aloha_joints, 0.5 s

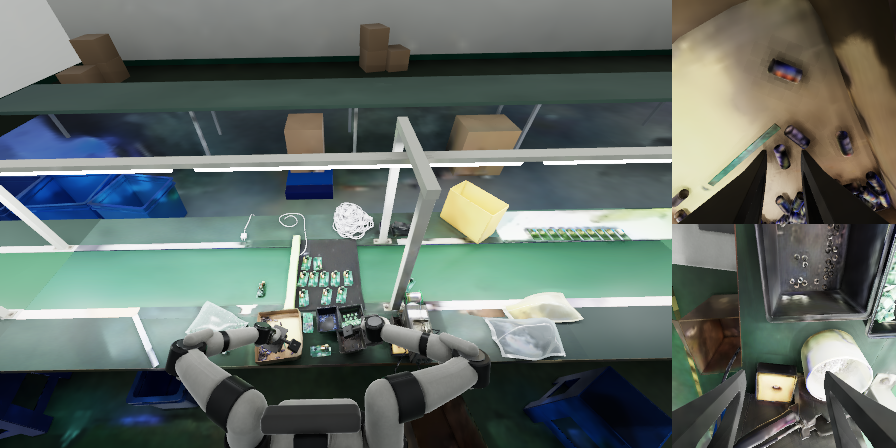R joints -58 62 -80 -128 -14 53 -63, 343 -184 120, 1 -9 -100, 99 11 0, 59. L joints -67 49 -100 -96 -3 19 -41, 350 209 16, 0 -1 -100, -93 38 0, 26. Camera -87 -50 1213, 70 0 -71, -1 -100 -1
[-1.165, 0.850, -1.750, -1.677, -0.058, 0.325, -0.717, 0.28, -1.018, 1.090, -1.388, -2.238, -0.244, 0.926, -1.092, 0.66]

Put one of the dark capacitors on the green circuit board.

[-1.165, 0.850, -1.750, -1.675, -0.059, 0.325, -0.717, 0.04, -1.018, 1.090, -1.388, -2.238, -0.244, 0.926, -1.092, 0.67]
